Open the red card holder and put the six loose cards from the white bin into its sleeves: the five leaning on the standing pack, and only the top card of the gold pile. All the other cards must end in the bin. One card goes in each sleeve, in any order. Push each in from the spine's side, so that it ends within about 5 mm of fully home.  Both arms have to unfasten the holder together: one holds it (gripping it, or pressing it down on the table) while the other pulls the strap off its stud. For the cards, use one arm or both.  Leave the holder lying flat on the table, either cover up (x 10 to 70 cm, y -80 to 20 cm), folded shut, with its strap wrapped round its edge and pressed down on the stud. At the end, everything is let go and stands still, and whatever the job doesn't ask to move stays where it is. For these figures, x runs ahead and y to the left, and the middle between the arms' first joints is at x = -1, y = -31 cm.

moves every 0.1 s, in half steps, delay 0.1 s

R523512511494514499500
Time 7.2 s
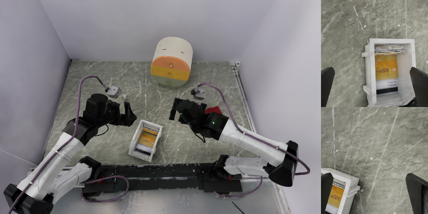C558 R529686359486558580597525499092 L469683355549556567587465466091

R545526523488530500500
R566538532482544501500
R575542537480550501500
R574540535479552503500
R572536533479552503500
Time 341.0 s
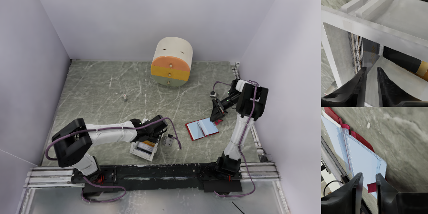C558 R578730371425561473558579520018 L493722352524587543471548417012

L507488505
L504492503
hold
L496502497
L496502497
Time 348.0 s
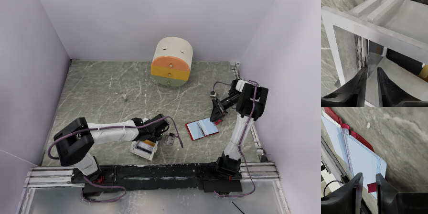C558 R578730371425561473558579520018 L495721354523587544472549417012

L496502497500502502500
L495504495497502504500
L491506495
L487506492495500505500
L487504492497500506500
L487504492497500506500
L487502492
L487500492
L487500492
L487500492
L487500492
L487500492
L489500492
L491500495
L491500495
L492500497
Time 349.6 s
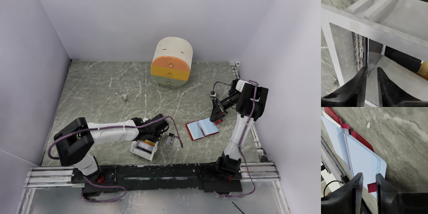C558 R578730371425561473558579520018 L494721353522588543472548417012

L494500497
L494500497
L496500497
hold
hold
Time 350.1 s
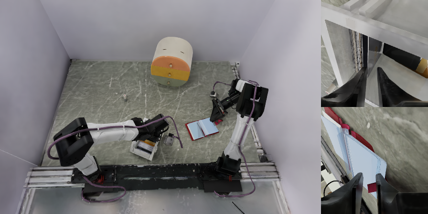C558 R578730371425561473558579520018 L493721353521588542471547417012

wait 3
L502498502
L502496502500500498507
L504496503500500498507
L504496503500500498505
L508494503
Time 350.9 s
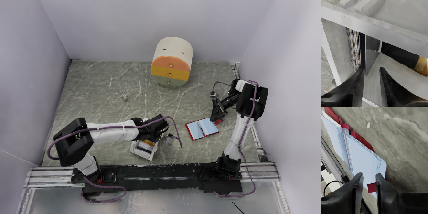C558 R578730371425561473558579520018 L492721352520589542471546416018

L508494503
L509494505
L509494505
L509494505
L509494505
L509494505
L509494505
L507494505
L507494505
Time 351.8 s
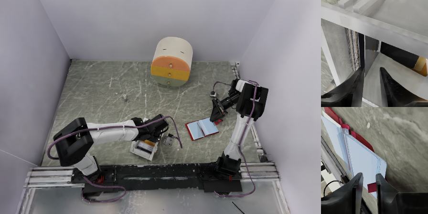C558 R578730371425561473558579520018 L493721352521589542471546416018

L505494505
L503494505
L502496502
L502496502
L502496502
L502496502
L502496502
hold
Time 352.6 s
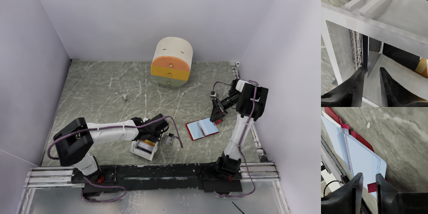C558 R578730371425561473558579520018 L493721353522588542471547417018

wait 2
L498502500502502498500
L498502498
L498504498503502496494
L497510495502504498494
L491518491500504500492
